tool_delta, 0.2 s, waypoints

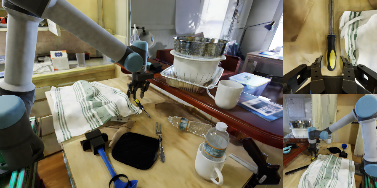R -1 410 780, 0 100 0, -89 0 -45, 36. Camera 472, 2 45 89, 100 -4 0

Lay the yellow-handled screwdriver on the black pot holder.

R499500526500501500501
